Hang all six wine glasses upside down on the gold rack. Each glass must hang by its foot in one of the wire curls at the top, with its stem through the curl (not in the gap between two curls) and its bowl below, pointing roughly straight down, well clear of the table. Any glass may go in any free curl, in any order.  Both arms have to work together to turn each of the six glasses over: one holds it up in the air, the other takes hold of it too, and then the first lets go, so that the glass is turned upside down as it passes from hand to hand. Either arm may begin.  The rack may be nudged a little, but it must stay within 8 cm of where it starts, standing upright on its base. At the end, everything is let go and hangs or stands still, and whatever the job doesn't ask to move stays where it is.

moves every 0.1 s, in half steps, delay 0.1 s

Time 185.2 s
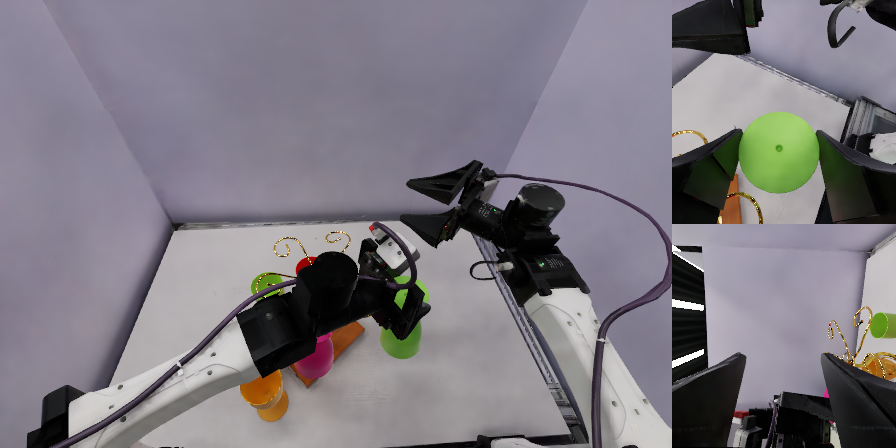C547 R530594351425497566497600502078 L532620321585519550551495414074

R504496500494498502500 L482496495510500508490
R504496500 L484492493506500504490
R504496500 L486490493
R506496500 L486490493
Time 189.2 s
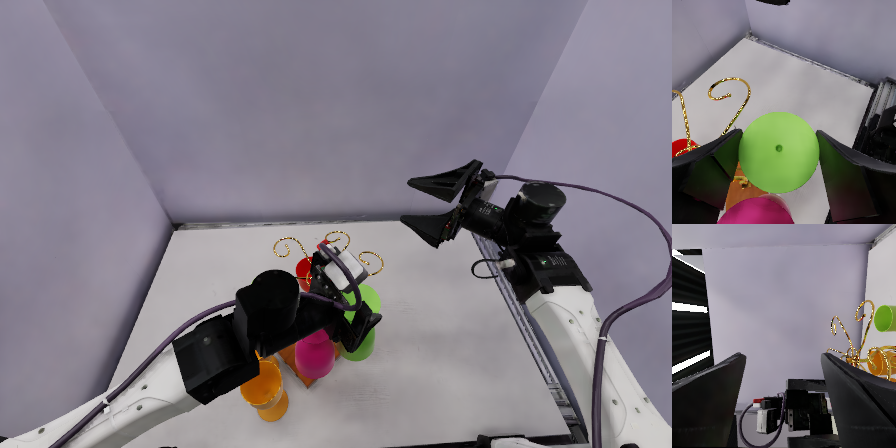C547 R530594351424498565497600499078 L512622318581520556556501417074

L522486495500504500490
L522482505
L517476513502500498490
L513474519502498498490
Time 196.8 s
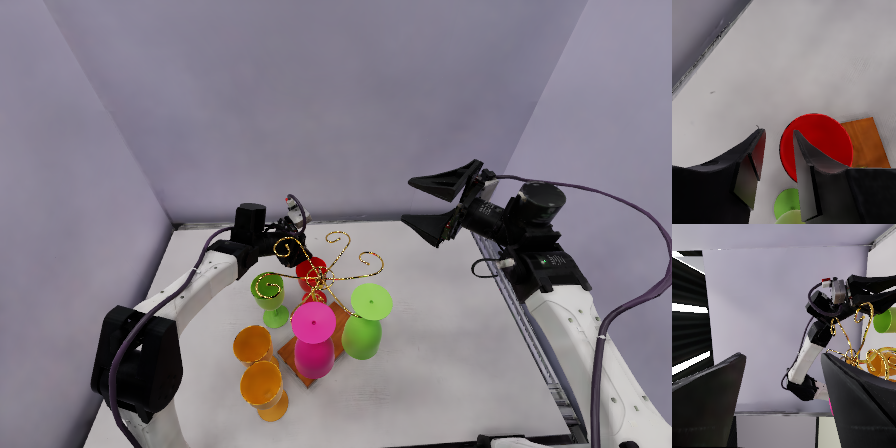C547 R531594352424498565497600499078 L479665379574543551556501417028

L504528500
L504530502
L504530504
L504532504502502500500
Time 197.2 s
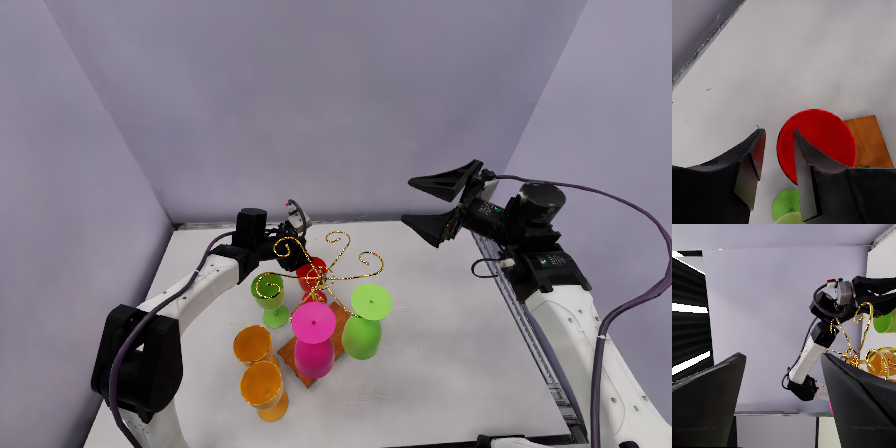C547 R531594352424498565497600499078 L479669378575543551556501417028

L504530506
L504530506
L504524506
L504524506
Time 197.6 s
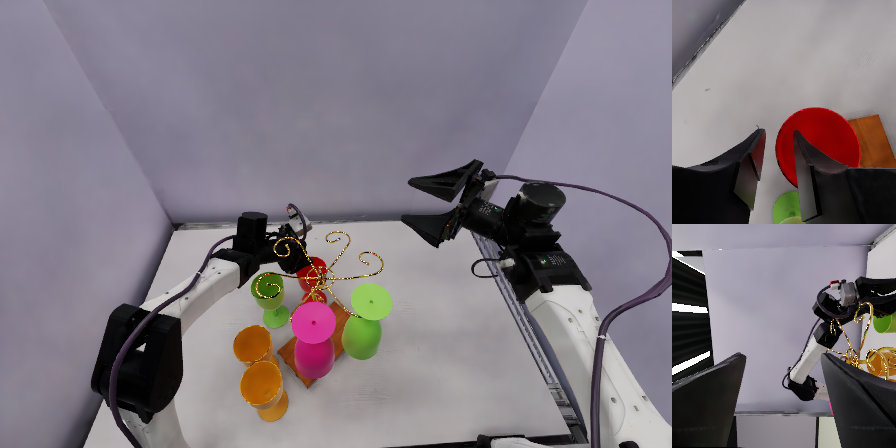C547 R531594352424498565497600499078 L479670378575542551556502417028

L502524504498500500472
L502524504496500500472
L502524502496500500483
L500524502
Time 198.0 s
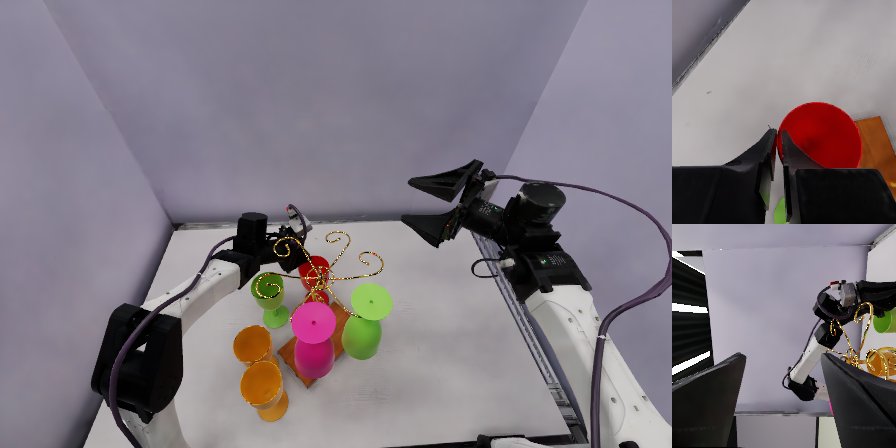C547 R531594352424498565497600499078 L480670379575541552555503417005

L500524502
L500524502494500502500
L500522502494500502496
L498522500492500502496
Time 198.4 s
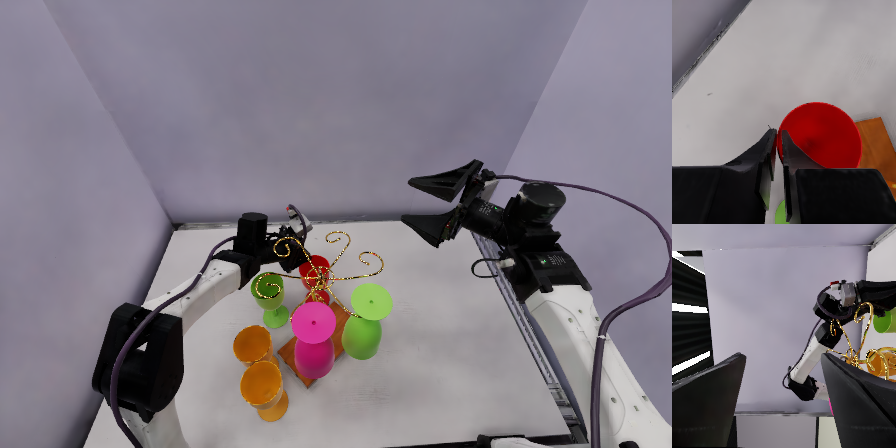C547 R531594352424498565497600499078 L480670379576540552555503417005

L498522500492500504496
L498522498492500504496
L496522498492498504496
L494522496492498504496
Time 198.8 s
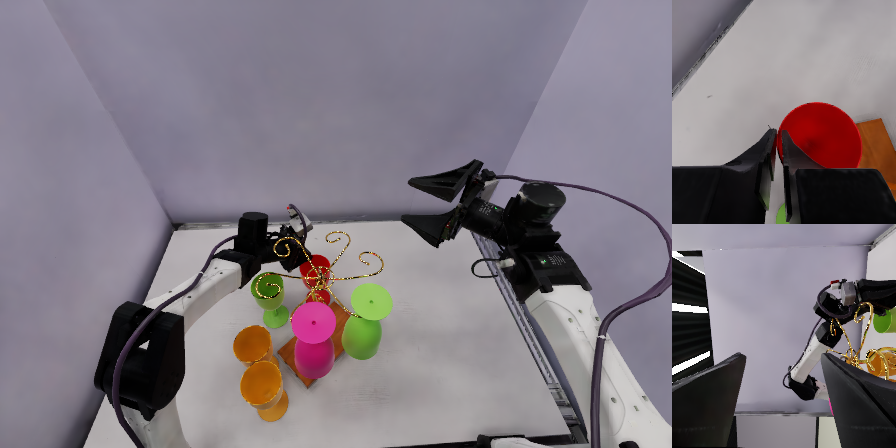C547 R531594352424498565497600499078 L481670380576540551555503416005

L494514494492498504496
L494506494492498504496
L494482494492498504496
L494456492494498504496
L494444490494498504496
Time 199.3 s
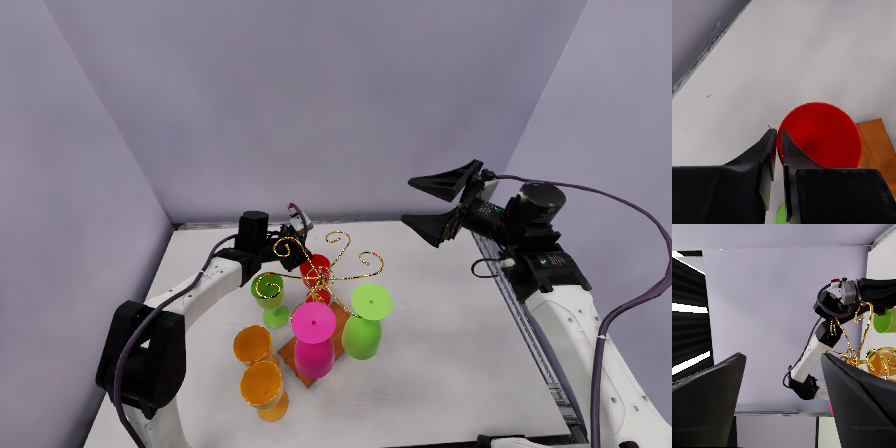C547 R531594352424498565497600499078 L480670380576542550555501416005

L494432492
L496432498
L500430504512500497496
L502432508516500495496
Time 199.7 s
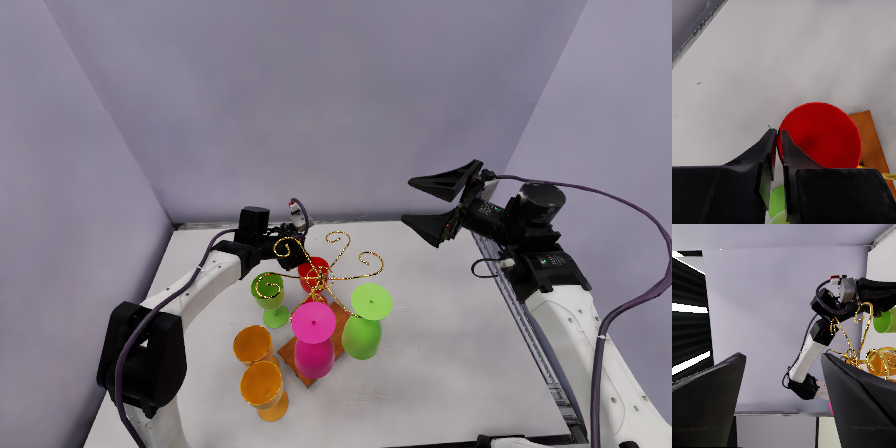C547 R531594352424498565497600499078 L479670377574548547555496417005

L504434508518500495496
L504432510518500495496
L504430510518500495496
L504432510518500495496
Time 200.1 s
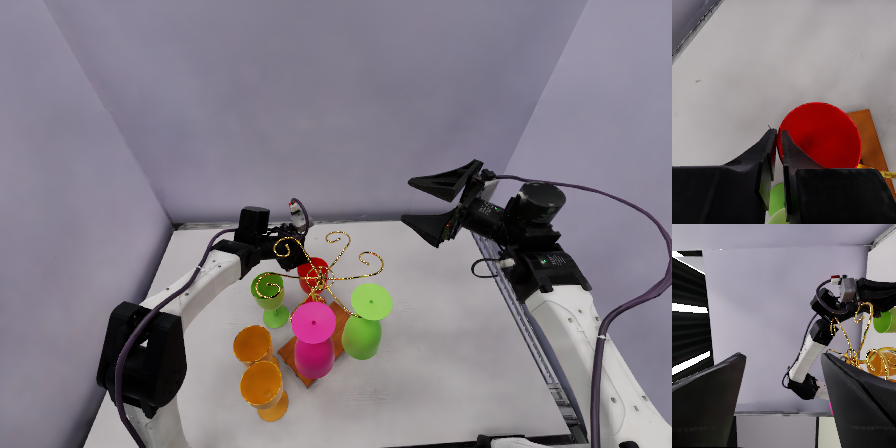C547 R531594352424498565497600499078 L479669377574548547555496417005

L504440508516500495496
L502452502514500495496
L502462502512500497496
L502474504508500496496
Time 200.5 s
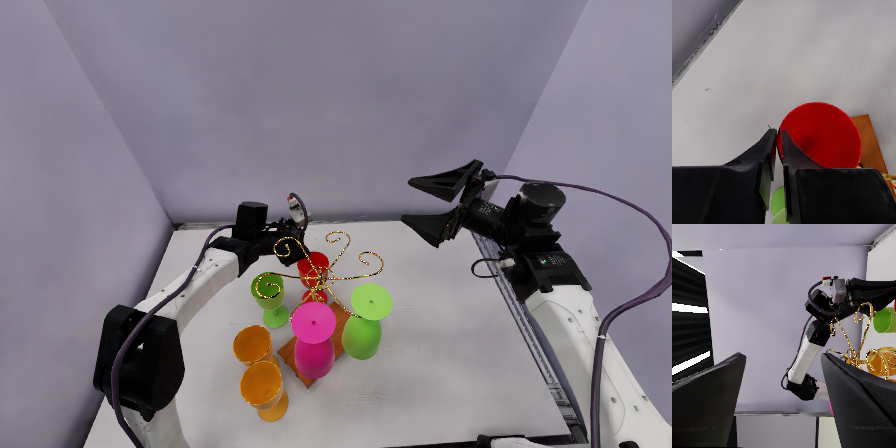C547 R531594352424498565497600499078 L480663378575544550555500417005

L502492502
L500504502
L502508500
L502508500
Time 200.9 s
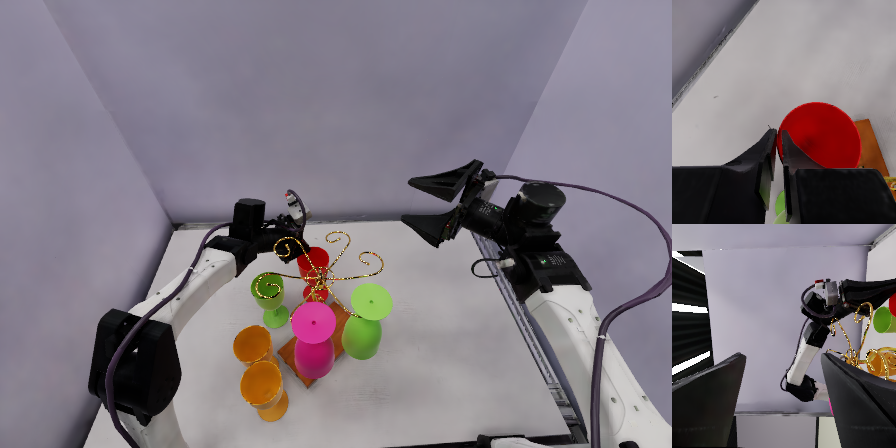C547 R531594352424498565497600499078 L480660379575542551555502417005

L502510500
L500510500
L500510500
L502510500
L502510500
L500508500
L500510500
L500514500
L502522498
L502530498500500500496
L500542496
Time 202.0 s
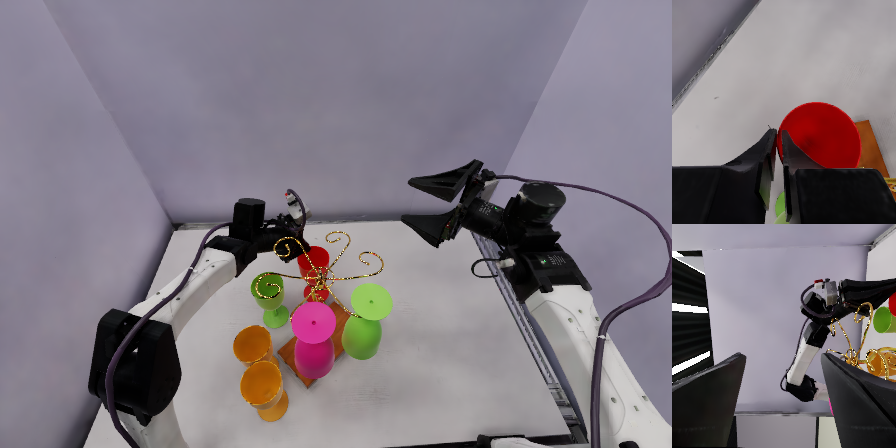C547 R531594352424498565497600499078 L480661379575541551556503417005

L498552494
L500550494498500502496
L500546498
L500542498500500500496
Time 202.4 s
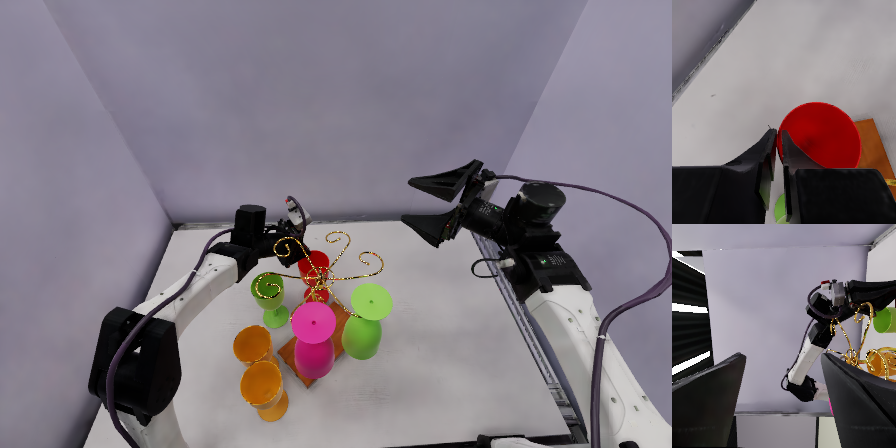C547 R531594352424498565497600499078 L480665379575541551556502417005

L500540498
L500532496
L500524496
L500520496
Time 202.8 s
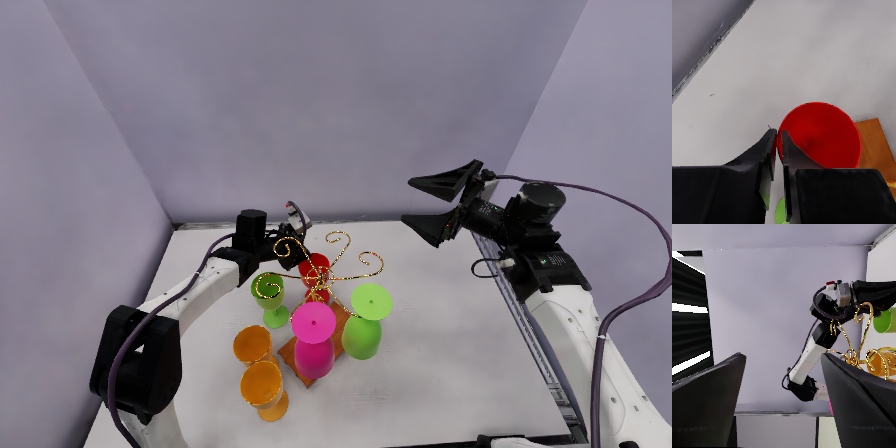C547 R531594352424498565497600499078 L480667379575540552556503417005

L498522494
L498524494496500502524
L498522494496500502524
L500516496498500502521
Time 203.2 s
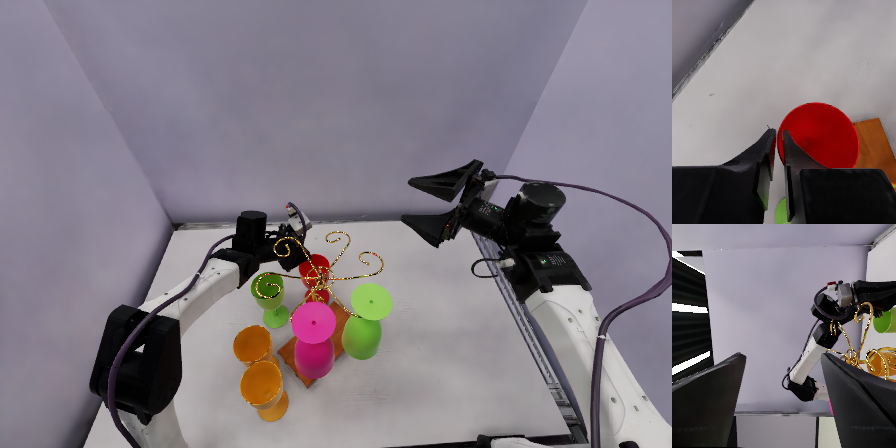C547 R531594352424498565497600499078 L480669378575541552556503417026

L500510498
L500508498
L500504498
L498504500
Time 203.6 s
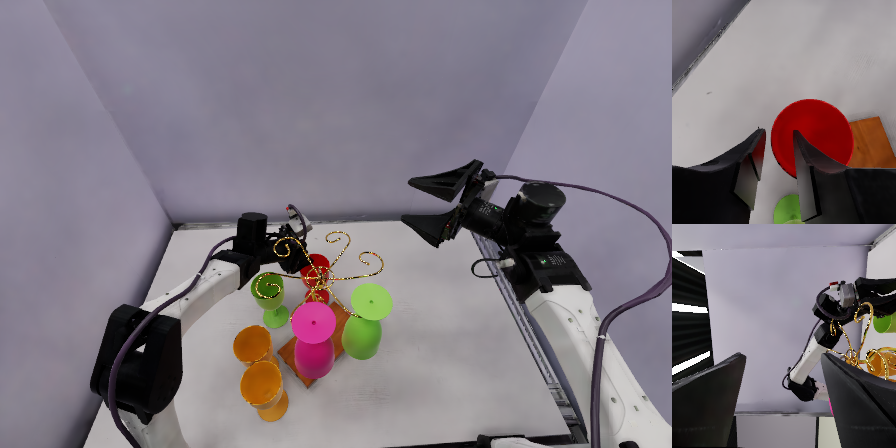C547 R531594352424498565497600499078 L480670378575541551555503417027

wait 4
L498500500
hold
L498488500
L498476500
L498456498
L498434500
L500418504
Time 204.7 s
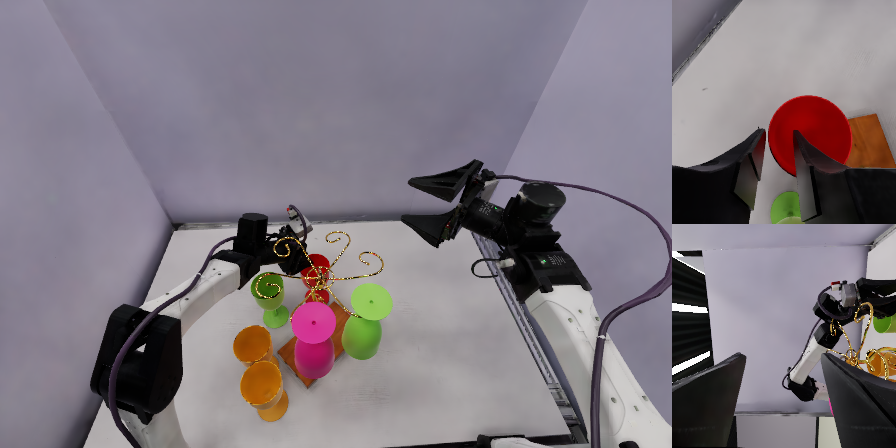C547 R531594352424498565497600499078 L480669377575543550555501417027

L500414502
L498428498
L498442496
L498450494
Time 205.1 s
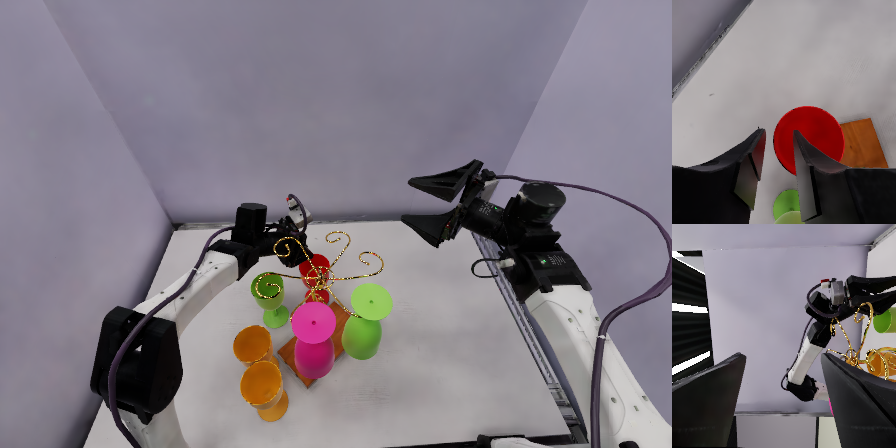C547 R531594352424498565497600499078 L480664378575543550555500417027

L498452496506500498500
L498450498508500498500
L500448500510500498500
L500448502510500498500
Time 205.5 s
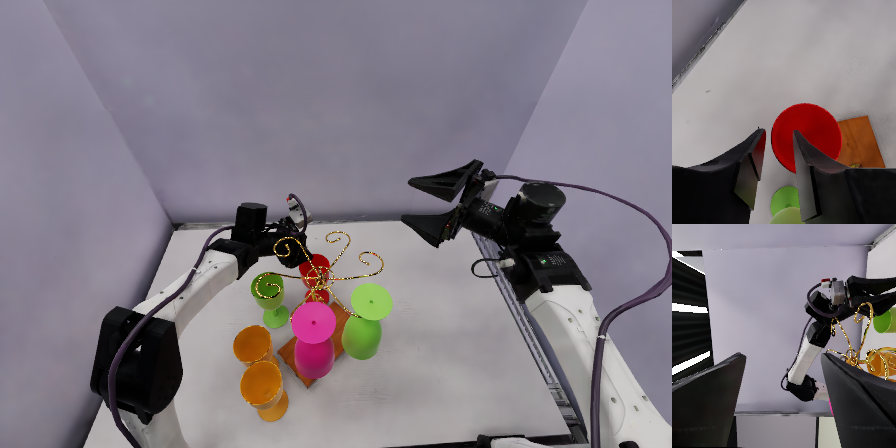C547 R531594352424498565497600499078 L480664378575545549555499417027

L500452502510500498500
L498462498508500498500
L498480498
L498496500
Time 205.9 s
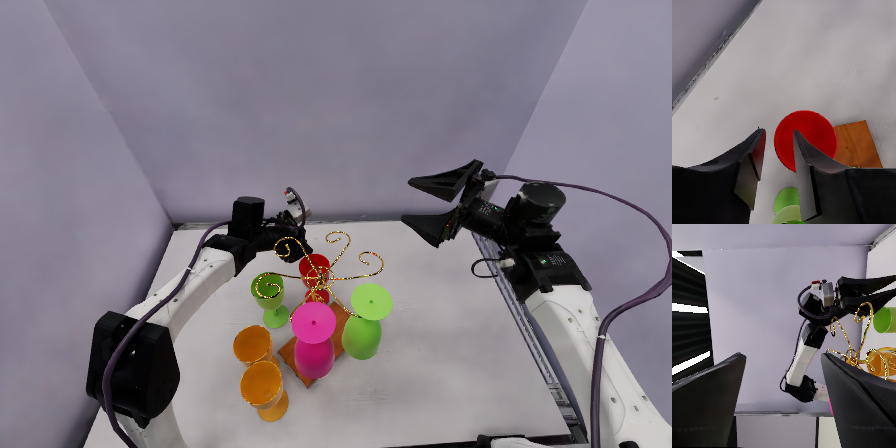C547 R531594352424498565497600499078 L480657378575541551555503417027

L500508502
L500510502
L500510502
L500510502
L500510502
L500510502
L500508502
L500510502
L502508502
L502512502
L502516504
L505532512
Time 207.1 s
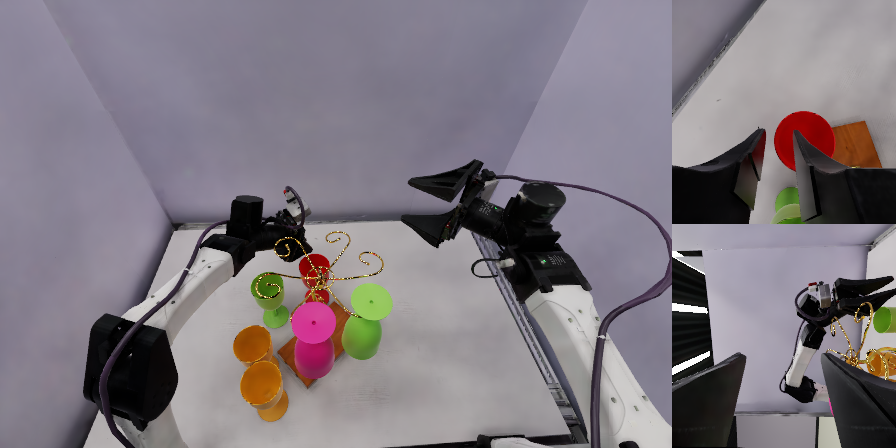C547 R531594352424498565497600499078 L480657378575541551555503417027

L507546518496500502500
L509554520
L509552520496500500500
L507538514
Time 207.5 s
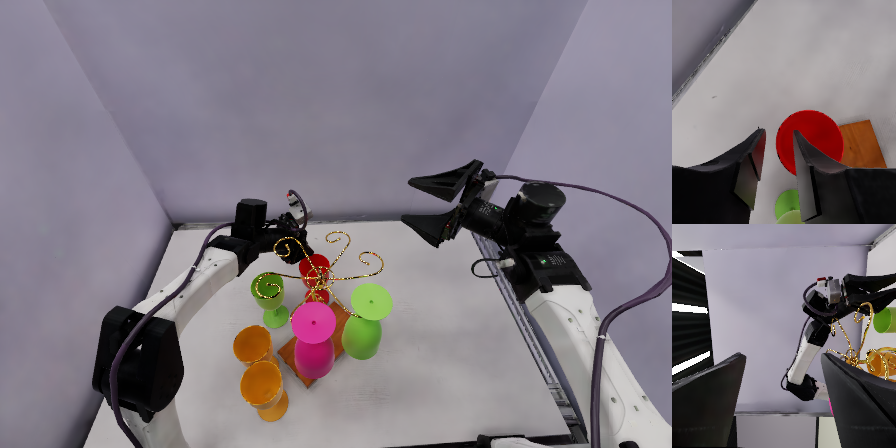C547 R531594352424498565497600499078 L481664380575544550555500417027

L506528510
L506530506
L504540502
L502550500
